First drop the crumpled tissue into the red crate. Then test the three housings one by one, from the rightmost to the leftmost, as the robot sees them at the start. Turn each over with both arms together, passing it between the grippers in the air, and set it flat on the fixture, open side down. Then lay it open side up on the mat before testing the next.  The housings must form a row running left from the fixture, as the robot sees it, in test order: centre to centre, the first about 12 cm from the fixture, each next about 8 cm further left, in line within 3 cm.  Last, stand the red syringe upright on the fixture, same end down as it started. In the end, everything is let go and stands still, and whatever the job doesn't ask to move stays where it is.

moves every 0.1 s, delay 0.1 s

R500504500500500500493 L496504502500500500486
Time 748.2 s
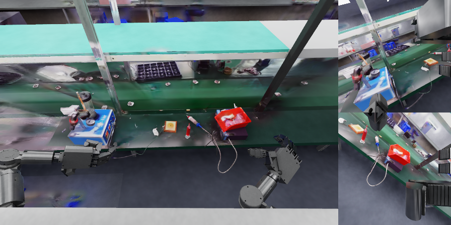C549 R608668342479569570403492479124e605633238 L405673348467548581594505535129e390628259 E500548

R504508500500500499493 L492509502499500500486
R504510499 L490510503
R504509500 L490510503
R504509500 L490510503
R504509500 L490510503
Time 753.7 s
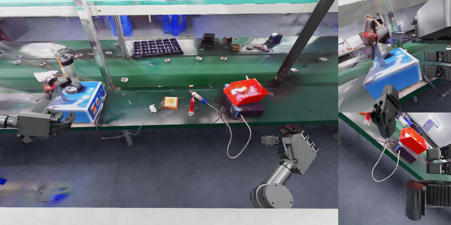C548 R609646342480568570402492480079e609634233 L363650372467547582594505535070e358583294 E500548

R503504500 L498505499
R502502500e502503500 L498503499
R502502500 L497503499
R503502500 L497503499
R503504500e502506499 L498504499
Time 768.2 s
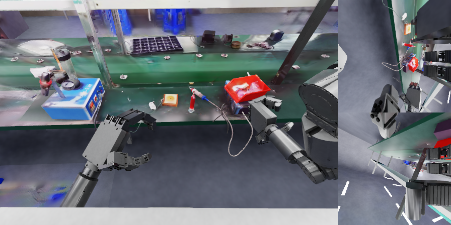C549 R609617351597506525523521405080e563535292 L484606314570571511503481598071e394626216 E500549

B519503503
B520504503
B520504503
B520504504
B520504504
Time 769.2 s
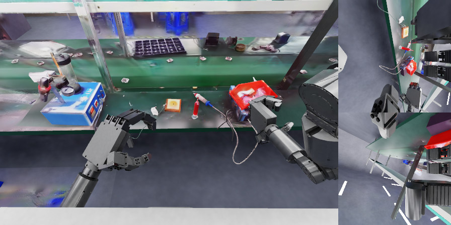C548 R607617353597506524522521405080e561535294 L482606316570571511504481598071e391626219 E500549

B519504504
B519504504
B519504504
B520504504
B520504504
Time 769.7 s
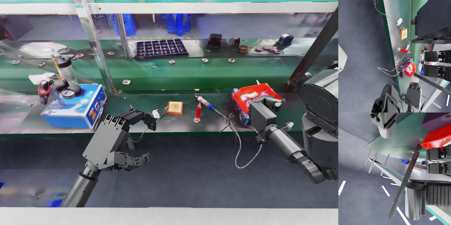C548 R604615352597506524522521405080e559533293 L480604315570571511504481598071e389624218 E500549

B520504504
B520503504
B520503504
B520503504
B520504504
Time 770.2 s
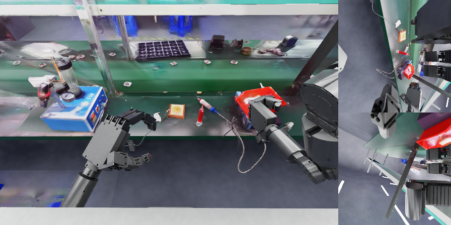C549 R607618354597506524522521405080e561537295 L482607317570571511504481598071e391627220 E500549

B520504504
B520504504
B520504504
B520504504
B520503504
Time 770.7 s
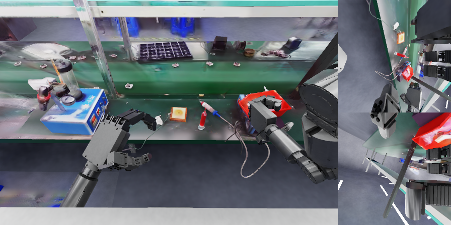C548 R606617353597506524523521405080e560535294 L481606316570571511504481598071e391626218 E500549

B520503504
B520503504
B520504504
B519504504
B519504504
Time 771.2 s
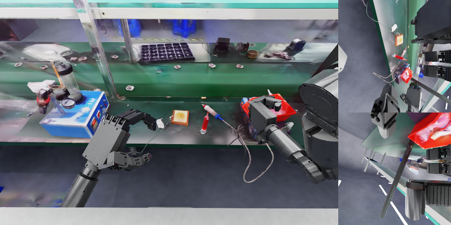C548 R606618352597506524522521405080e560536293 L481607315570571511504481598071e390627218 E500549

B519504504
B520503504
B520503504
B520503504
B520504504
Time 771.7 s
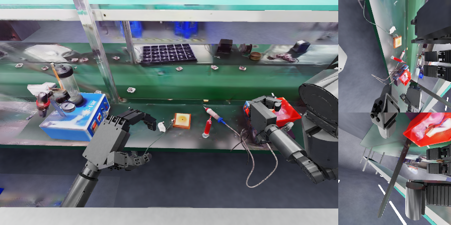C548 R604616356596506526524521405080e559534297 L480605318570571512503481598071e391625219 E500549

B520504504
B520504504
B520504504
B520504504
B520503504
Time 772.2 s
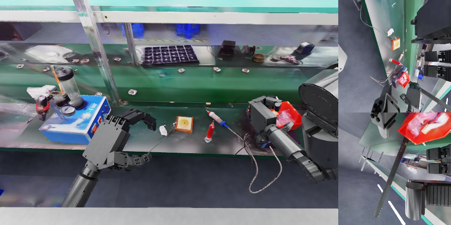C548 R604616354597506524522521405080e558535295 L479605318570571511504481598071e388625220 E500549

B520503504
B520503504
B520504504
B520504504
B520504504
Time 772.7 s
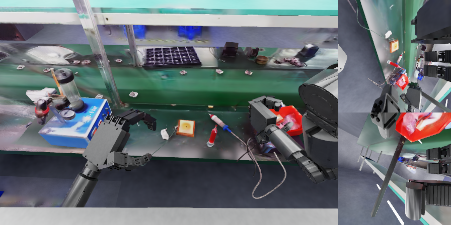C549 R606618353596506526524521405080e561536294 L482607314570571512502481598071e393627215 E500548

B520504504
B520503504
B520503504
B520503504
B520504504
